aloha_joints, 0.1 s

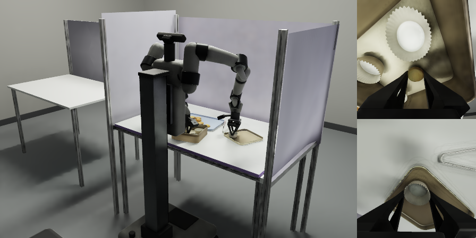R joints -74 36 -109 -82 14 15 -47, 391 -212 26, -19 -5 -98, 93 30 -20, 55. L joints -42 33 -102 -127 -6 77 -28, 214 29 20, -1 -1 -100, -96 29 1, 36. Torso joints 640. Base. Camera -1313 -1148 819, 73 59 -34, 63 -78 0
[-0.727, 0.582, -1.778, -2.217, -0.110, 1.335, -0.486, 0.40, -1.294, 0.629, -1.909, -1.433, 0.251, 0.256, -0.820, 0.61, 0.640, 0.000, 0.000, 0.000]

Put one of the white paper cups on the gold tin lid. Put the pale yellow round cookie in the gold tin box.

[-0.727, 0.582, -1.778, -2.217, -0.110, 1.335, -0.486, 0.36, -1.295, 0.629, -1.912, -1.436, 0.251, 0.262, -0.821, 0.60, 0.640, 0.000, 0.000, 0.000]
